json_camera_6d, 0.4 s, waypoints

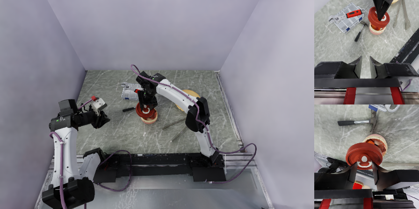R -69 24 826, -30 41 86, 93 -7 36, 49. L -271 72 728, 59 -17 79, 68 63 -38, 24. Camera 857, 2 -52 -85
{"right": {"position": [-0.069, 0.024, 0.826], "rotation": [-0.208, -0.908, 0.364, 0.931, -0.070, 0.359], "gripper": 0.049}, "left": {"position": [-0.271, 0.072, 0.728], "rotation": [0.436, -0.757, -0.488, 0.677, 0.632, -0.376], "gripper": 0.024}}

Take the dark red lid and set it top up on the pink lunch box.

{"right": {"position": [-0.045, 0.042, 0.842], "rotation": [-0.224, -0.859, 0.460, 0.974, -0.191, 0.118], "gripper": 0.039}, "left": {"position": [-0.273, 0.075, 0.729], "rotation": [0.437, -0.763, -0.476, 0.681, 0.626, -0.380], "gripper": 0.025}}
